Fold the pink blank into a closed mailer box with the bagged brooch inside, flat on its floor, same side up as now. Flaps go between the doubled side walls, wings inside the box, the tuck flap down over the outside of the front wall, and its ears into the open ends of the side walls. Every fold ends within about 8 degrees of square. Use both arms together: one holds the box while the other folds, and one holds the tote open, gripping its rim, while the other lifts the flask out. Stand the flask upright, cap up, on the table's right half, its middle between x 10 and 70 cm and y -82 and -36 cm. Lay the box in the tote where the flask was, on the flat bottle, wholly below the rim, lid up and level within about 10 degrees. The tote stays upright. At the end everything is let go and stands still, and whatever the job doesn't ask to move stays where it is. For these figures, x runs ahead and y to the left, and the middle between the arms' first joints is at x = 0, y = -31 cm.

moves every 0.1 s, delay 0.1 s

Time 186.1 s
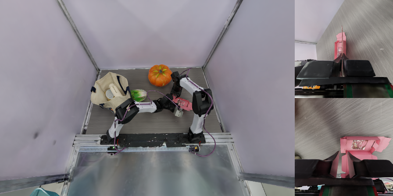C560 R553721378509598517591499459029 L560717350589545503470565430001

R499502498
R500502499
R500502499
R500502499
R500502499
R500502499
R500502499
R501502499
R501502499
R501502499
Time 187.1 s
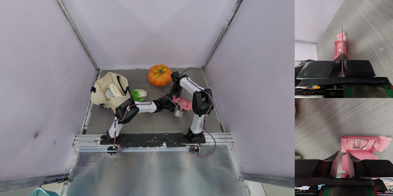C560 R552721378508598517591500459029 L560717350589545503470565430001

R501501499
R501501499
R501501499
R503503498502499507500
R504505498505499515500
R506507497507499522505
R506503504511499526505
R502501509514498528506
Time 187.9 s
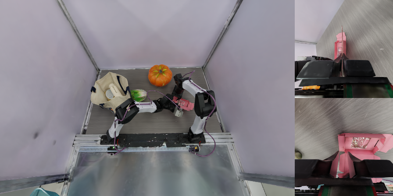C560 R554723374497599517590510457032 L560717350589545503470565430001

R498501510515496528500
R495502511515495527500
R495502512515495525500
R491504514513495519500
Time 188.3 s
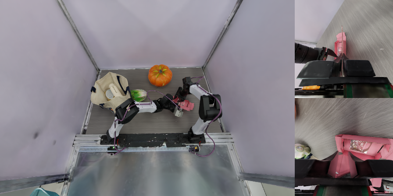C560 R557726373475594525583534456036 L560717350589545503470565430001

R488506514510495512500
R486507515509495507500
R488512514507496505500
R490513508504496503500
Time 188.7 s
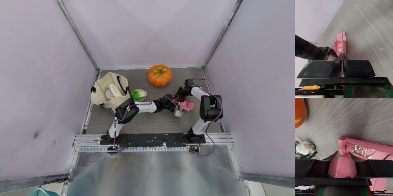C560 R556727376466588532579546460036 L560717350589545503470565430001

R492512505502497503500
R491508504501497503500
R490506505501498503500
R491504503500498503496
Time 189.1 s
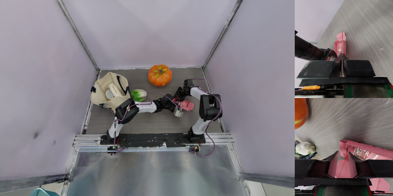C560 R554728377465587534580547462036 L560717350589545503470565430001

R494501503500498503500
R496499504501499502493
R497498504
R497496504501499502492
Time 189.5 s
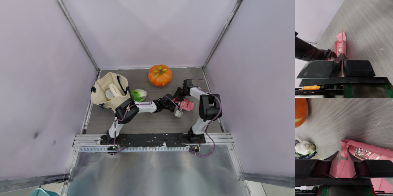C560 R553728377464587533580547462030 L560717350589545503470565430001

R497494504501499502495
R496493504501499502491
R496491505501499502494
R495490507502498502491
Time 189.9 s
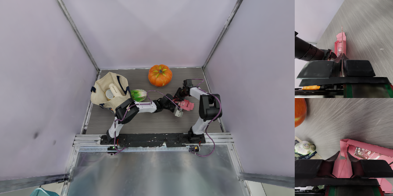C560 R553728376464588532580546462022 L560717350589545503470565430001

R494488509503498502494
R494489510503498502500
R495490509503499502500
R496491508503499502500
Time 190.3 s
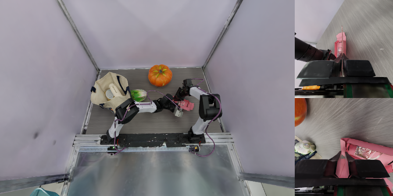C560 R553728376464588531580546462015 L560717350589545503470565430001

R496492508503499502500
R496492508503499502500
R497492508503499502500
R497493508503499502500
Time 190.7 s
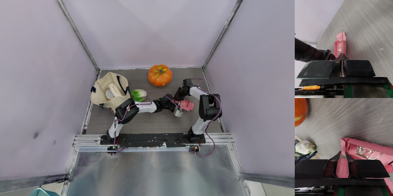C560 R552727376464588531580546462014 L560717350589545503470565430001

R497495506502499502500
R498497503
R499499502
hold
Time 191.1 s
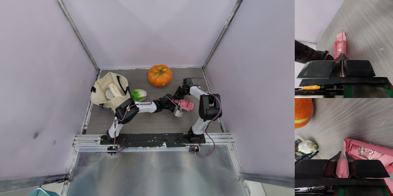C560 R552725378463587533579548463014 L560717350589545503470565430001

hold
hold
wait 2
R502502500500500500506
R502502500500500500506
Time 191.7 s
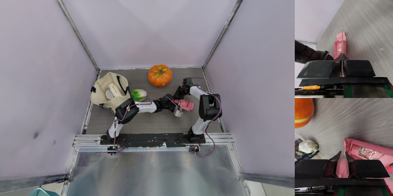C560 R552725378462586533579549463015 L560717350589545503470565430001

R501503500500500500505
R500505500
R499506500501500501500
R499508500
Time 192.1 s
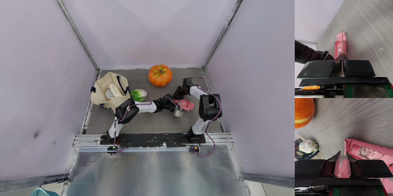C560 R551725378462586533579549464019 L560717350589545503470565430001

R499509499501500503490
R500511496500500505490
R501513493500500506483
R501514491499500506490
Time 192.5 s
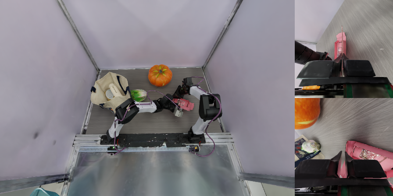C560 R550724380459584537578553467008 L560717350589545503470565430001

R502513491498500504496
R502512492498500503500
R502511492497500501500
R502512492
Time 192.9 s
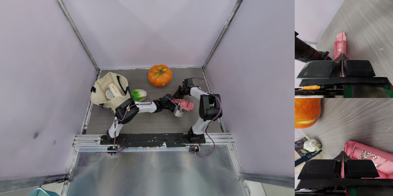C560 R550725380456581538576556467001 L560717350589545503470565430001

R502511492
R502511492
R502509492
R501506492
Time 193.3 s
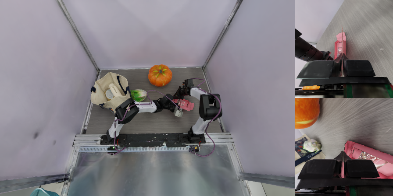C560 R551726380455581538575557467001 L560717350589545503470565430001

R500504493
R500503493
R500503493
R500503493
R500503494
R500503495
R500503495
R500502495
R500502495
R500502495
R500502495
R500502496
R503500495499500501499
R506497494499501502499
R508495493500500503499
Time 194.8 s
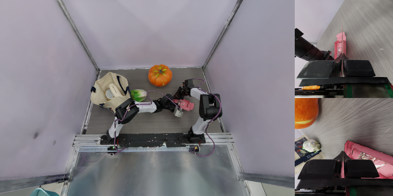C560 R551727379455581538575557467001 L560717350589545503470565430001

R509493493
R510491494502500502499 L499501501
R511490496503500502499 L498501502
R512491496503500501499 L498501503
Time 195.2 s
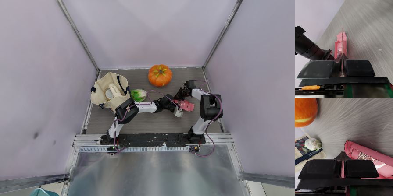C560 R552727377451579537572560466001 L561717349589545502469564430001

R512492496503500501499 L498501504
R513495496502500500499 L498501505
R514496496502500500499 L498501505
R513498496 L498501505
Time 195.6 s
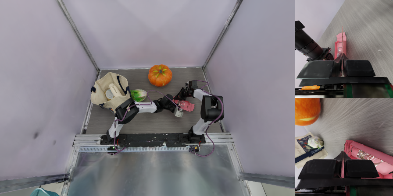C560 R554724376448576538569564467001 L561717349589545501469564429001

R512500496 L498501505
R509501497501500497499 L497501505
R508501498501500497499 L498501505
R507502499501500496499 L498501505
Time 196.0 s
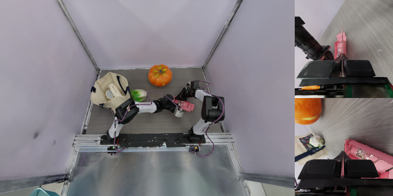C560 R556723376446574539568566468001 L561717349589545501469564429001

R506502499501500496499 L498501505
R506502499501500496499 L498501505
R506502499501500496499 L498501505
R506502499501500496499 L498501505
R506503499501500496499 L498501505
R506503499501500496499 L498501505
R506503500501500496499 L498501505
R506500500500500495499 L498501505
R505498500500500494499 L498501505
R504496500499500493499 L497501505
R504493501499500492500 L498501505
R504490502497501488514 L498501505
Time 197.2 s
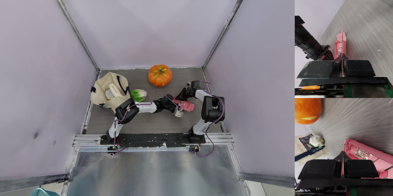C560 R556723375446575539568566468001 L561717349589545501469564429001

R502488503496501485508 L498501505
R500486504496500482512 L498501505
R502477519502500481500 L498501505
R504473531506501480510 L498501505
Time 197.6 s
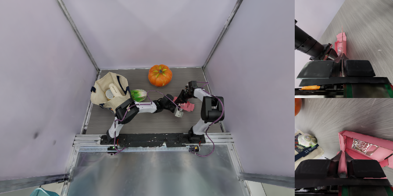C560 R556725368455586524576551460012 L561717349589545501469564429001

R504476532506501478506 L498501505
R503481530504502477510 L498501505
R503485529502502476506 L498501505
R503485529502503476509 L498501505
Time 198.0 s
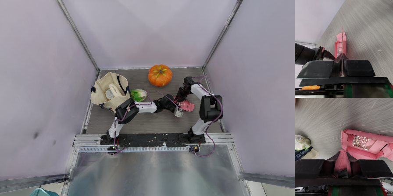C560 R555722369471594517586533462022 L561717349589545501469564429001

R504484530503504476506 L497501505
R504485529506504483500 L498501505
R504486529509505489500 L497501505
R504487528511505494500 L498501505
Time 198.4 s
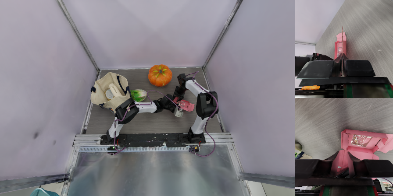C560 R555721369489599509592514462029 L561717349589545501469564429001

R502486531512505496500 L497501505
R499486533514504498500 L498501505
R498486534514503499500 L498501505
R497487532513503499500 L498501505
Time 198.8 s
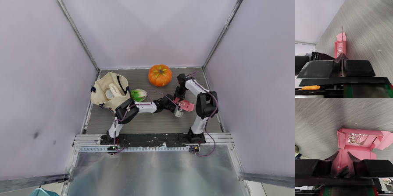C560 R556720369494599508591509460029 L561717349589545501469564429001

R497490526511502500500 L498501505
R497495518508501500500 L498501505
R498499510505500501500 L497501505
R498500504 L498501505
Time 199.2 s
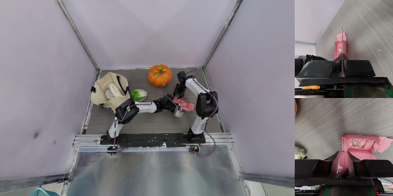C560 R556718376495598517590512459029 L561717349589545501469564429001

L498501505
L497501505
R500501497 L498501505
R500501496 L498501505
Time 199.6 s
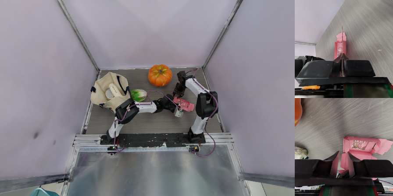C560 R555718377494598520590513459029 L561717349589545501469564429001

R500501496 L498501505
R500501496 L498501505
R500501496 L498501505
R500501496 L498501505
R500501496 L498501505
R500500497 L498501505
L498501505
L498501505
L497501505
L498501505
R502501498502500507500 L498501505
R504503496505500513500 L498501505
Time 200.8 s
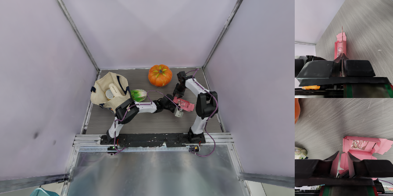C560 R555718376494598519590513459029 L561717349589545501469564429001

R506504496509500519500 L498501505
R507502503513501522500 L498501505
R505499509516500524495 L498501505
R501499511517499525495 L498501505
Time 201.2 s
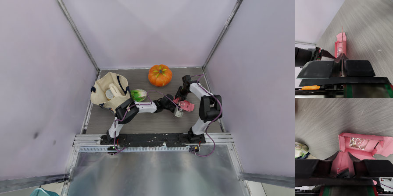C560 R558721371480595522586528457029 L561717349589545501469564429001

R500499511517498525494 L498501505
R500498511517498526500 L497501505
R501496511518497526500 L498501505
R501495511518497526500 L498501505
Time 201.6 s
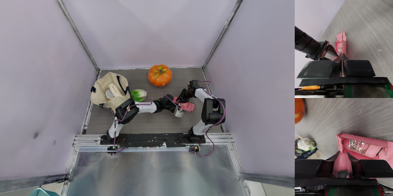C560 R561724369460586532575551458024 L561717349589545501469564429001

R499492511516497519500 L498501505
R497490512513496512500 L498501505
R493492513510496507500 L498501505
R492497513508497504500 L498501505
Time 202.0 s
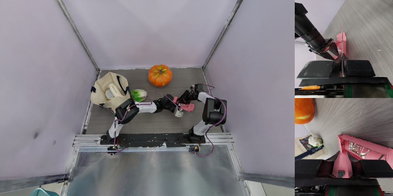C560 R561725370447575539565566462024 L561717349589545501469564429001

R491502511506498503500 L497501505
R491505509504498502500 L498501505
R490506508502499503500 L498501505
R491507508501499503500 L498501505
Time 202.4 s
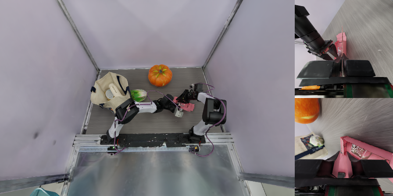C560 R560724372446573542566568467024 L561717349589545501469564429001

R492510507 L498501505
R492511506 L498501505
R493509505 L498501505
R495506505 L498501505
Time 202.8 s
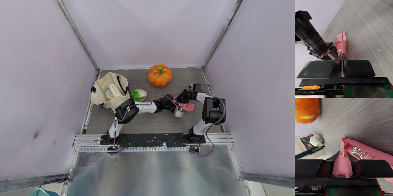C560 R558726373445572542565569468024 L561717349589545501469564429001

R497504505 L498501505
R498504504 L498501505
R498505504 L498501505
R498505504 L498501505
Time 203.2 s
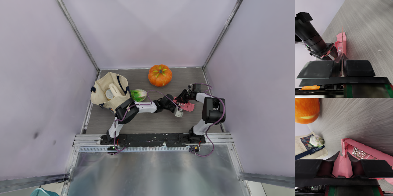C560 R558726373445572543565569468024 L561717349589545501469564429001

R498504503 L498501505
R498501502 L498501505
R498498502 L498501505
R498498501 L498501505
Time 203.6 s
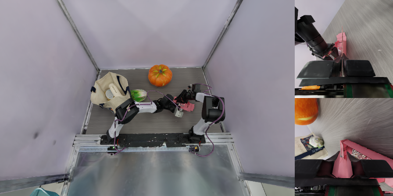C560 R558728374444572542564569467024 L561717349589545501469564429001

R499498501 L498501505
L497501505
L498501505
L498501505
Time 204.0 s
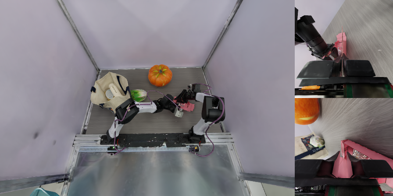C560 R557727374444571542564570468024 L561717349589545501469564429001

R499499500500500499491 L498501505
R499499501500500499491 L498501505
R499498501500500499488 L498501505
R500498501500501499493 L498501505
R500496502500501499487 L498501505
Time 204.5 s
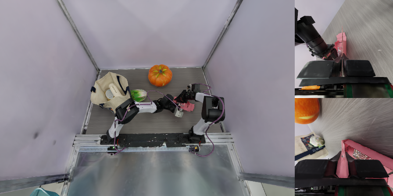C560 R557727374443571542564570468011 L561717349589545501469564429001

R500495502500501499491 L498501505
R501495502 L497501505
R503497501 L498501505
R503497501 L498501505
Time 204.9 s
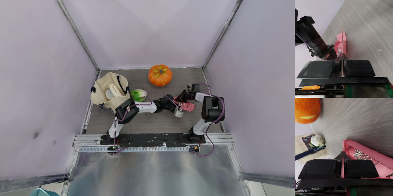C560 R556727374442570542563571469001 L561717349589545501469564430001

R503497501 L498501505
R503497501 L498501505
R503497501 L497501505
R502497501 L498501505
R503497501 L498501505
R502497501 L498501505
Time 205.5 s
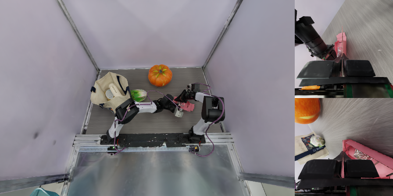C560 R556727374443571542564570468001 L561717349589545501469564430001

R502498501 L498501505
R501499501 L498501505
L498501505
R501500502 L498501505
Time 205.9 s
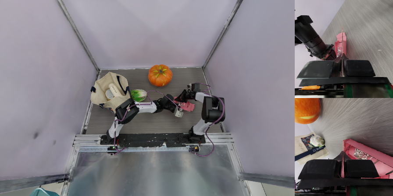C560 R556726374444571542564569468001 L561717349589545501469564430001

L498501505
L498501505
L498501505
L498501505
L498501505
L498501505
R502499501 L498501505
R503498500 L498501505
R504498499501500501500 L498501505
R504497498502500502500 L498501505
R506497497502500503500 L498501505
R507497497502499504500 L498501505
R507499496503499504500 L498501505
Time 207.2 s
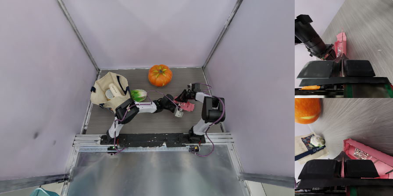C560 R557726374443571542564570468001 L561717349589545501469564430001

R507500496503499505500 L498501505
R504501497503499504500 L498501505
R503501497502499503500 L498501505
R501501498502499503500 L498501505
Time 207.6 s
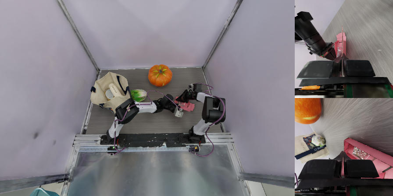C560 R558725373442570543563571468001 L561717349589545501469564430001

R501501498502499503500 L498501505
R501501498502499503500 L498501504
R501501498502499503500 L498501504
R501500498502499503500 L498501504
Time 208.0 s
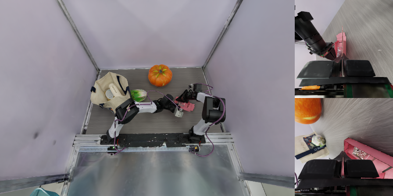C560 R559725373442569543562572468001 L561717349589545501469564430001

R500500498502499502500 L498501504
L498501504
L498501505
L498501505
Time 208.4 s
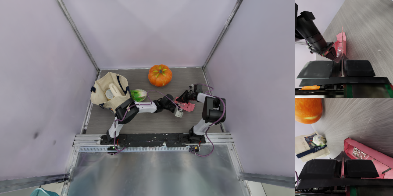C560 R559725373441568544561573469001 L561717349589545501469564430001

L498501505
R501501498498499495514 L498501505
R502503498495499489507 L498501505
R504504497492499482509 L498501505
R505503498490499476500 L498501505
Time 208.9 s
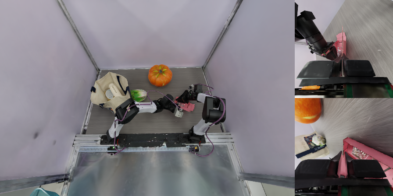C560 R559726373442569543562571468009 L561717349589545501469564430001

R505502498489499472509 L498501505
R506504495487499470507 L498501505
R509504493486500468510 L498501505
R511505492485500467506 L498501505
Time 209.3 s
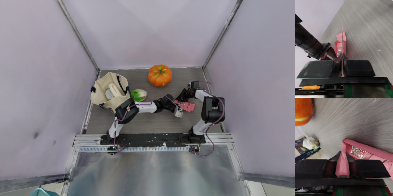C560 R559726374457583536575555464016 L561717349589545501469564430001

R512507491484501467509 L498501505
R513509489483502467506 L498501505
R514512487482502467508 L498501505
R514511487482503466500 L498501505
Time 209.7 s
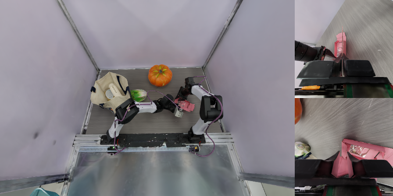C560 R560725374478593528587532462026 L561717349589545501469564430001

R513509488485503471500 L498501505
R512508489488503476500 L498501505
R512508489492503483500 L498501505
R511507492494502487500 L498501505
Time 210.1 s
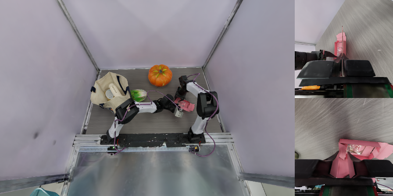C560 R560727373496598518591512459030 L561717349589545501469564430001

R510507493495501488500 L498501505
R510507493495501488500 L498501505
R510506494495501488500 L498501505
R510507494495501488500 L498501505
R510506493495501488500 L498501505
